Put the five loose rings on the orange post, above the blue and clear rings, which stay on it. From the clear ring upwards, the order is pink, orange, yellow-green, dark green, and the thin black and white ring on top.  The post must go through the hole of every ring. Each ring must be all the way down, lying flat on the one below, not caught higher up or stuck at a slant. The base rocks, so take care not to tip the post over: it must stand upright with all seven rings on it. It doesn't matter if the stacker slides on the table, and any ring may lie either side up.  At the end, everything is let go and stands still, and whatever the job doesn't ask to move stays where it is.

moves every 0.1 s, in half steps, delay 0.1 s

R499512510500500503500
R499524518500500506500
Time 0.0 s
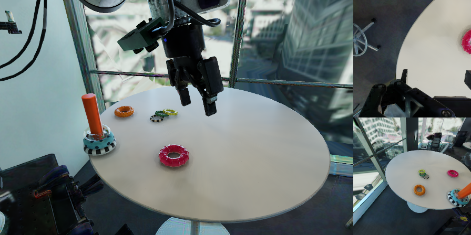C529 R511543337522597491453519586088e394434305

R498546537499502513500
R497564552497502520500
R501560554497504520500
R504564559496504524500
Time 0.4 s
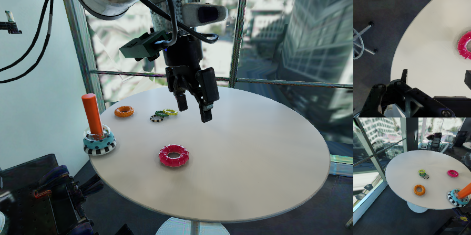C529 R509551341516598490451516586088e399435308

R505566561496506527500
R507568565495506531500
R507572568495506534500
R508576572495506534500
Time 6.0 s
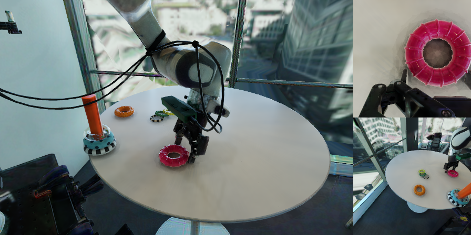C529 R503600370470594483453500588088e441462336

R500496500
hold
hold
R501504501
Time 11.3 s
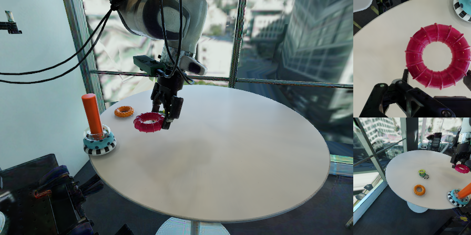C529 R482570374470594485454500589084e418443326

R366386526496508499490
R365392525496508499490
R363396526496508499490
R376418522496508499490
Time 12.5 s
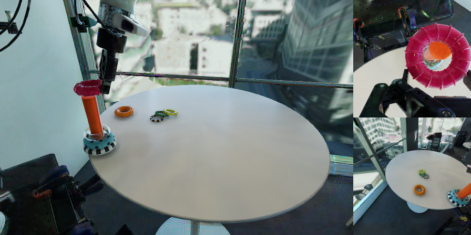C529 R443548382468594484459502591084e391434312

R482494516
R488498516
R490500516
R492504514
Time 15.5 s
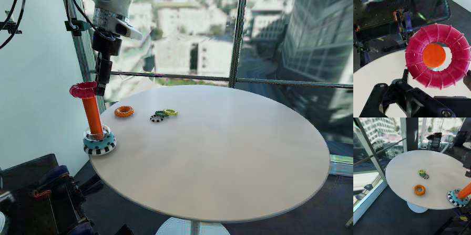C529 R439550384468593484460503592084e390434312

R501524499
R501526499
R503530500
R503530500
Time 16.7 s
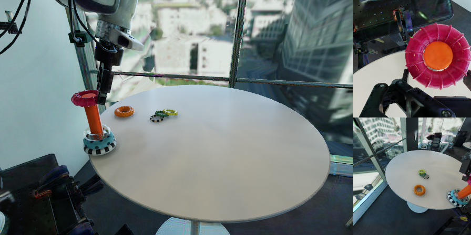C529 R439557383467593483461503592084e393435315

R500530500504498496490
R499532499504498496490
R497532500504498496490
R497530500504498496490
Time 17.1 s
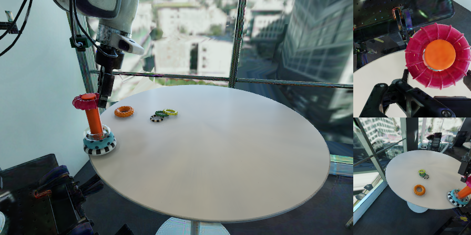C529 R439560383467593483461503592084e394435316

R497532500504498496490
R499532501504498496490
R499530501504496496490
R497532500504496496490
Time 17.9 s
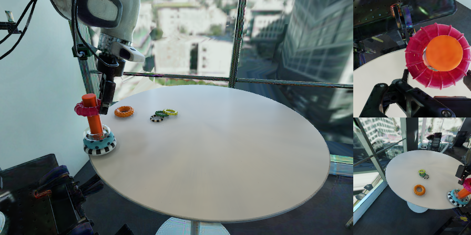C529 R439565383467593483462503592084e396435318

R496530501504496496490
R496530501504496496490
R496532501504496496490
R496530501504496496490
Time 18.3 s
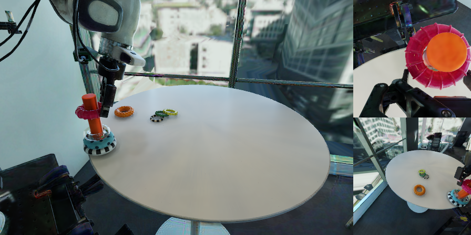C529 R439567383467593483462503592084e398436319

R496530501504496496490
R496530501504496496490
R497530500504496496490
R497530500504496496490
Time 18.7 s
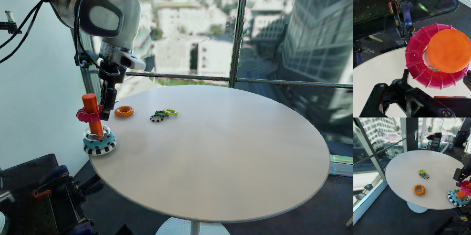C529 R439570383467593483462503593084e399436320

R496532501504496496490
R496530501504494496490
R494530500504494496490
R494530500504494496490
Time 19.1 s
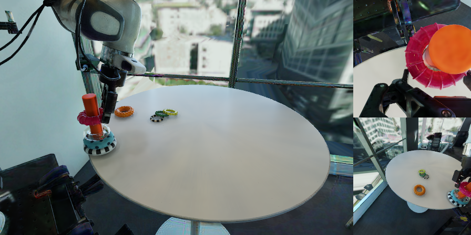C529 R439573383467593483462503593084e401437321

R496528499504494496490
R497530500504494496490
R497530500504494496490
R497528500504494496490
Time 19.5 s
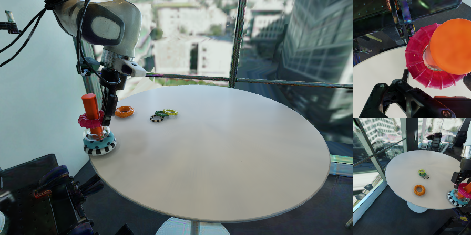C529 R439575383467593483463503593084e402437323

R496530499504494496490
R496530499504494496490
R496528499504494496490
R497526500504494496490
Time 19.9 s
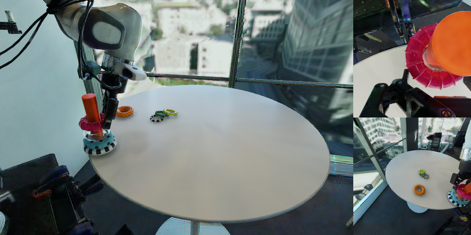C529 R439578383467593483463503593084e403438324

R497522500504494496490
R497516500504494496490
R497514500504494496514
R497510500504494496500
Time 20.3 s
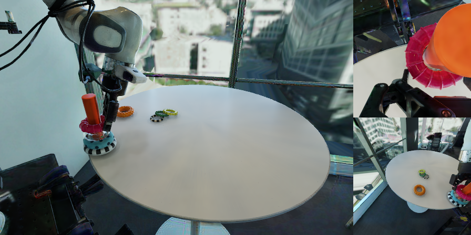C529 R439579383467593483463504593084e404438325

R497510500504494496500
R497510500504494496500
R496510499504494496500
R496506496503494497500
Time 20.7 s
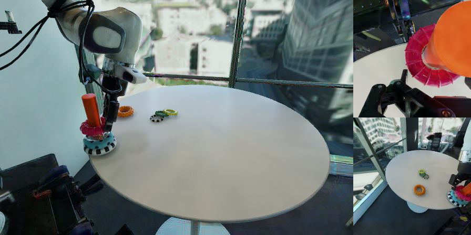C529 R439580384468593484462503592088e404438325

R496502496
hold
R501496499
R501494499
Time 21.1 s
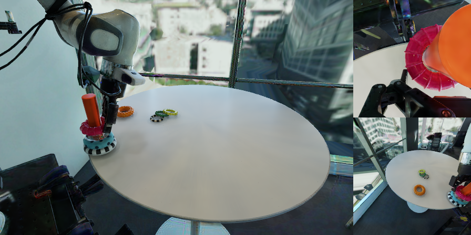C529 R439581384469594484460502592088e404438325

R501494499
R501494499
R501496499
R500496497
R499498496
R499500496
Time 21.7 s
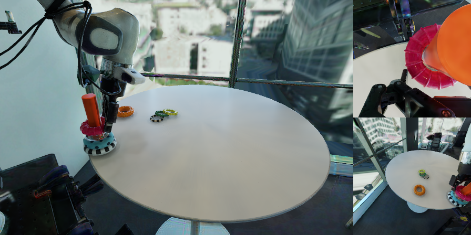C529 R439581384469594485460502592088e404438324

hold
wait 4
R513490504
R524478510
R536466535
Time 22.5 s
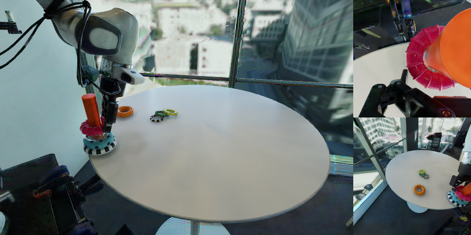C529 R439581383469594484460502591088e403438324

R543456559
R536464555
R529482570497506503500
R521504582496508504500
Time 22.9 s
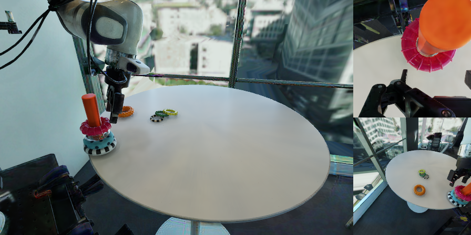C529 R444574390471595486459501591088e404438325

R516518599494508506500
R511524583493506507500
R511528589494508509500
R513530593494508509500
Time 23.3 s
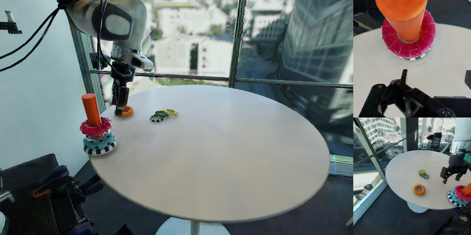C529 R445574400470595487460501592088e408441330

R516528604496508507500
R513524585496508507500
R511528589496508507500
R513530593496508507500
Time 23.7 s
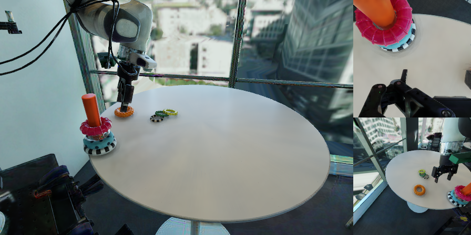C529 R446576412469594488462500592088e413445337

R513530604496510507500
R511528586494508506500
R511532589493508507500
R511536592493508507500
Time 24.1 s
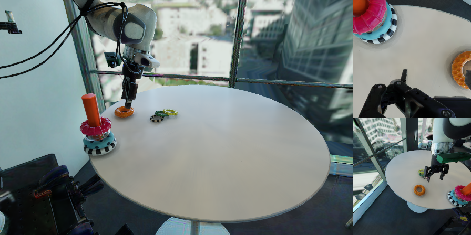C529 R447578422468594489464499593088e417449342

R513538599496508507500
R513536585496508507500
R511540578494508506500
R511538566494506506500
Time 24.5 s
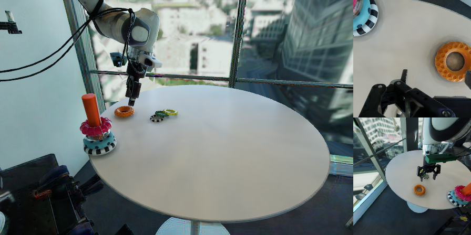C529 R448581434467594489465499594088e421456350

R509536562494506506500
R508534555494506506500
R506530548496506504500
R506528540496506504500
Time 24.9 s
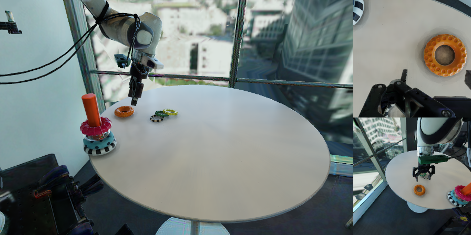C529 R449584440466593489466499594088e423461354

R506526534496506504500
R505526530494504503500
R506526528494504503500
R503526528494504503500
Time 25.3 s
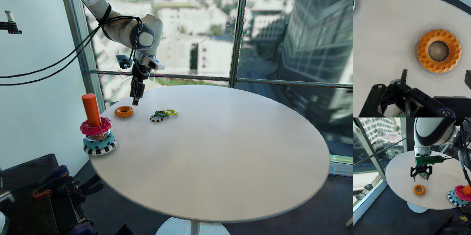C529 R450585444466593489466499594088e424464356

R503526525496506504500
R503524520496506504500
R503520514496504504500
R503518511496504504500
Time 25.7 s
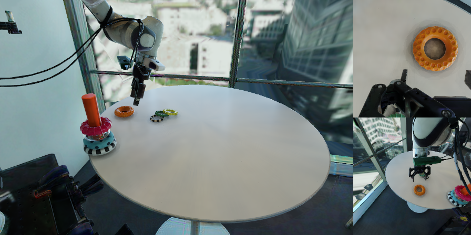C529 R450587446466593489467498594088e425466358

R502516510494504503500
R502514510496504504500
R502512507
R500506506
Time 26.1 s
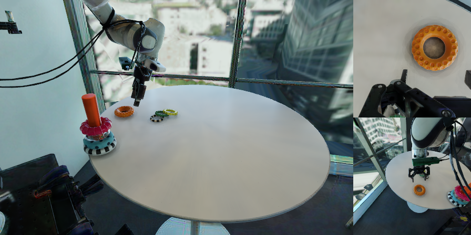C529 R450588446465593488468500595088e426468359

hold
hold
R499494499
R499496496
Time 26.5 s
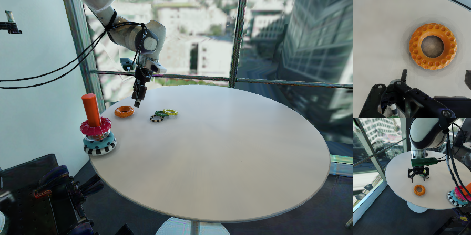C529 R450589447464592488468500595088e427470360

R500496494
R500498494
R500498494
R500498494
R500498494
R500498494
R500498494
R499498496
R497498494
R497498494
R497498494
R497496497
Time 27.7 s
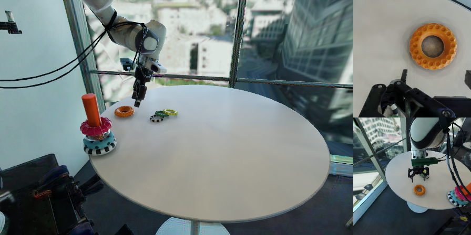C529 R450589447464592488469500595088e427470360

R499498499
hold
hold
hold
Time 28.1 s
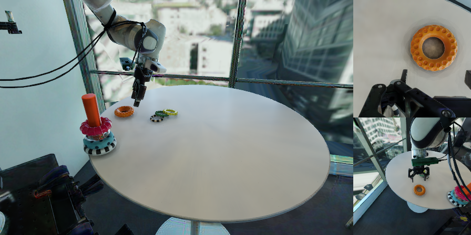C529 R450588446464592488468500595088e427469359

hold
R503502503
R497514503
R493526502
R483542500
R479550502
R480546503
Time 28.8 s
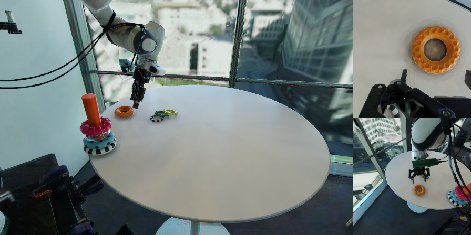C529 R448591445463592487468500595088e427469359

R480544506
R482540507
R483536509
R489530509
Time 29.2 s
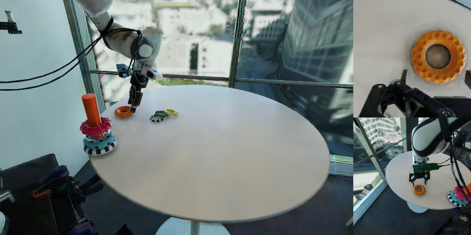C529 R445595444463592487468500595088e426469360

R489526509
R487524510
R486524509
R487520510
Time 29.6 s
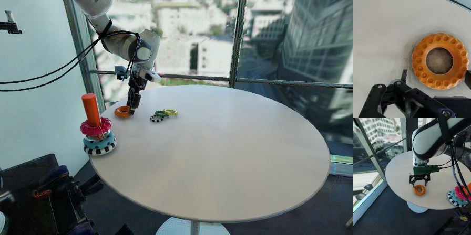C529 R443597444463592487468500595088e426470360

R486518509
R486518509
R489514509
R493512510
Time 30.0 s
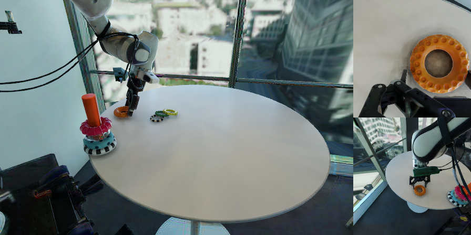C529 R442599443463592487467500594088e426470360

R496510510
R499508510
R499508510
R499508510
R499508510
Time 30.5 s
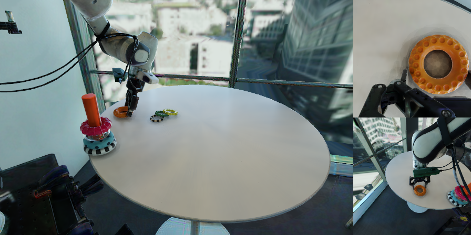C529 R441599444464592488467500594088e426470360

R499508507
R500508506
R501506504
R501504504
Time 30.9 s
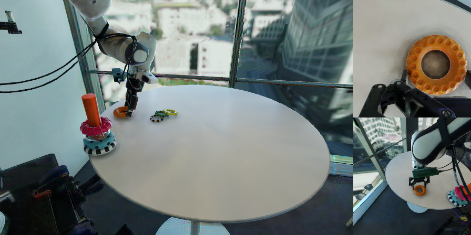C529 R441599444464593488468500595088e425470361

R501502504
R501500504
R500500506
R500498506
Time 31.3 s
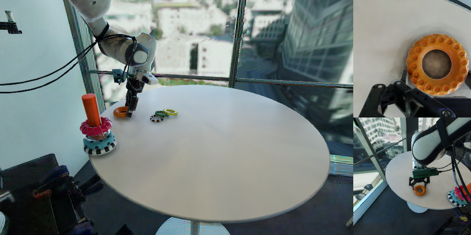C529 R441600444464593488469500595088e425470361

R500498506
R501500504
hold
hold
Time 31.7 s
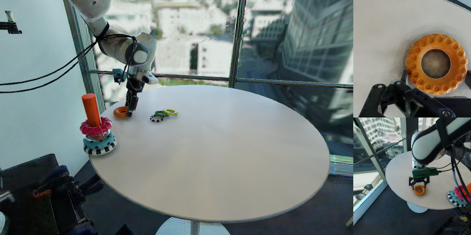C529 R441600445464593488469500595088e425470361

hold
hold
hold
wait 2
R499498499500498500460
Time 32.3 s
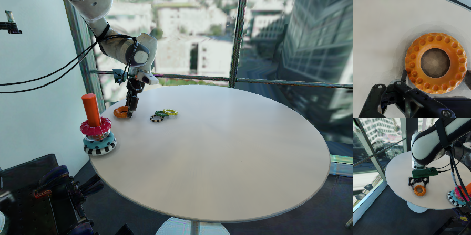C529 R441600445464593488469500595088e425470361

R499498499500498500460
R499498499500498500460
R497498497500500500460
R496502493499500499460
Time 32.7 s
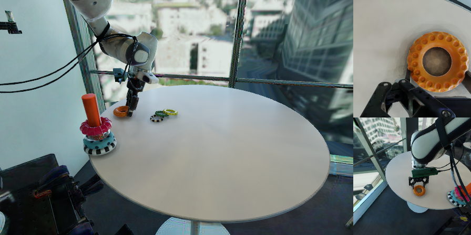C529 R442599445464593489469500595078e425470361

R496502493499500499460
R496502493499500499460
R496502493
R496502493
R496502493
R497502492
R497502492
R498502493
R498502493
R498502493
R498502493
R498502493
R498502493
R498502493
R497486492
R498468490
R498432476
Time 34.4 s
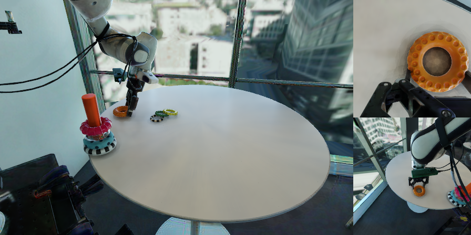C529 R441599445464593488468500595078e425469361

R499396463
R499366438500504500490
R499346412501506501490
R500378422501506501490
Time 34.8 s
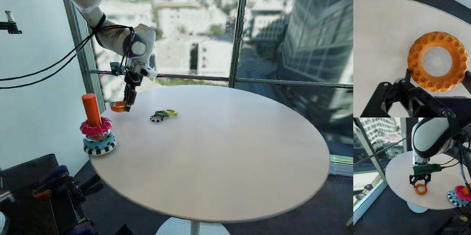C529 R440590442465593488468500595078e422464357

R497386405501506501490
R493392393504504501490
R488388377503504503490
R489380364504506501490
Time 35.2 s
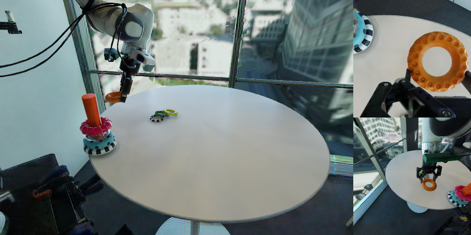C529 R440573429464593489471501596078e416450344

R491404397504504501490
R490406393506504500490
R487406387506504500490
R488404371506504500490
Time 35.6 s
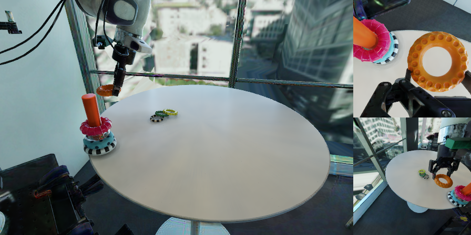C529 R440562416464593490474500596078e408442332

R491398360506504500490
R491414369506504500490
R491436386507504498490
R489456408507502498490
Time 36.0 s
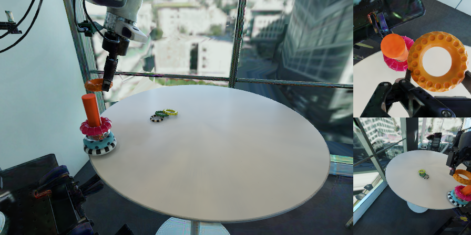C529 R439550396463593491476499597078e396436318

R490472435
R494486449
R497494460
R499498466
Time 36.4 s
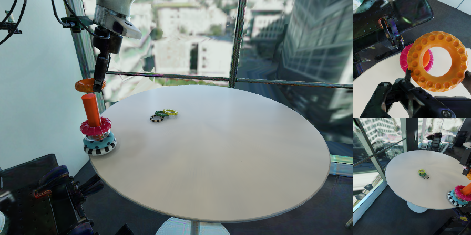C529 R437548388464593492476499597078e390434311

R504498470
R507498476
R510494484
R510496490506502497490
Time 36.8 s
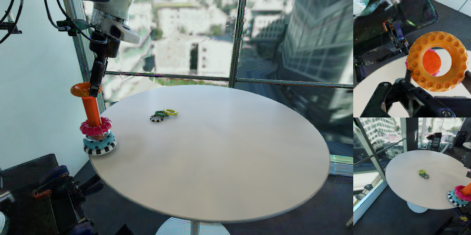C529 R436550383462592491476499597078e389434310

R511500494506502497490
R511504494506502497490
R511502497506500497490
R514498500506500497490
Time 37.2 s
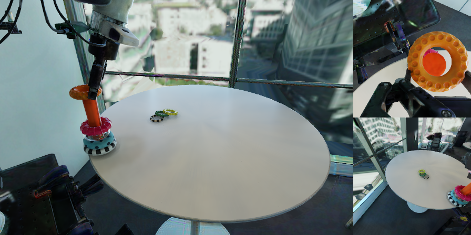C529 R436552382462592491477500597078e388434309

R514494503507500498490
R516490504508500497490
R516490504507500496490
R516490504506500497490
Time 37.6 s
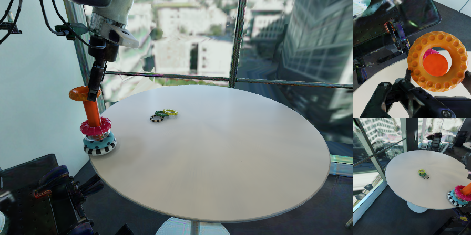C529 R436552382462592492476499597078e388434309

R511490503
R506492503
R501494504
R499498504
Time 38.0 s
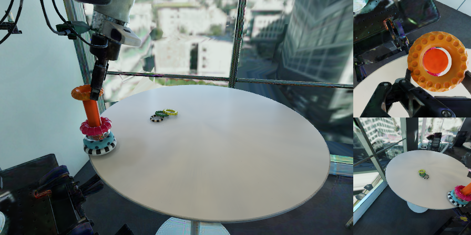C529 R438551382463593494477497597078e388434309

hold
hold
hold
hold
